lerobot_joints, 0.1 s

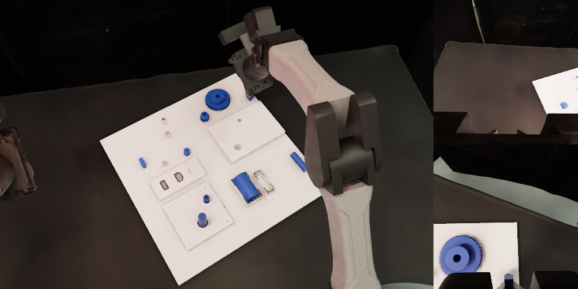R joints 2 134 114 -42 -7 -14, 532 -222 35, 47 13 -87, 30 -95 1, 10. L joints -1 72 72 -41 -1 0, 339 246 220, 75 1 -66, 0 -100 -1, 27. Camera -4 -3 809, 47 -12 -87, -25 -97 0
{"right_j1.pos": 2.0, "right_j2.pos": 133.9, "right_j3.pos": 114.3, "right_j4.pos": -41.8, "right_j5.pos": -6.9, "right_j6.pos": -13.9, "right_grip.pos": 13, "left_j1.pos": -1.1, "left_j2.pos": 72.3, "left_j3.pos": 71.5, "left_j4.pos": -40.5, "left_j5.pos": -0.9, "left_j6.pos": -0.1, "left_grip.pos": 36}

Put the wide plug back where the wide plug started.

{"right_j1.pos": 2.4, "right_j2.pos": 134.2, "right_j3.pos": 115.0, "right_j4.pos": -41.9, "right_j5.pos": -7.6, "right_j6.pos": -14.3, "right_grip.pos": 0, "left_j1.pos": -1.1, "left_j2.pos": 72.3, "left_j3.pos": 71.5, "left_j4.pos": -40.5, "left_j5.pos": -0.9, "left_j6.pos": -0.1, "left_grip.pos": 35}
